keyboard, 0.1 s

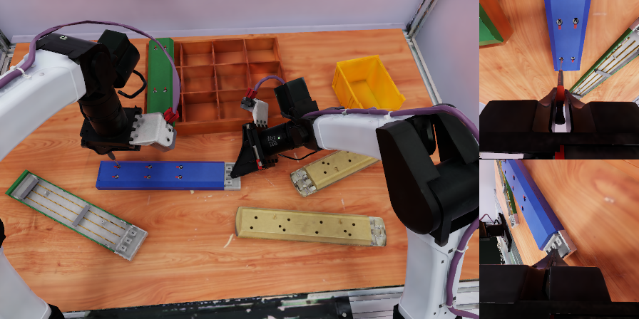R 6 674 325, -84 55 -3, 47 75 46, 0. L -250 587 331, -3 100 1, -5 1 -100, 13. Camera 697, 2 89 46, 100 -2 0

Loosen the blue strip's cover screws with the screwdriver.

L> x13
